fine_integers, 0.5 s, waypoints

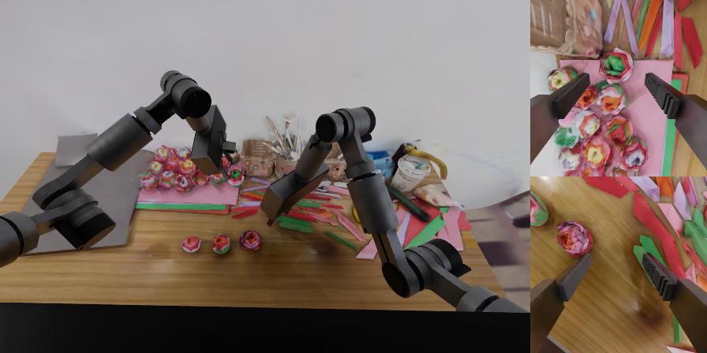R 487 -37 78, 1 23 -97, 69 -71 -16, 55. L 642 112 94, 17 -22 -96, -98 1 -18, 58. Base. Head 0 50. Camera 143 0 653, 64 0 -77, 2 -100 1
48744,-3654,7754,-27223,-10799,-1421,5515,64174,11176,9450,21423,-22163,4343,5840,0,0,0,1,8710

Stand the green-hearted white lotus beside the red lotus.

47350,-18122,7138,-26283,-12547,-4230,5564,64163,11200,9445,21407,-22170,4344,5777,0,0,-6,1,8684
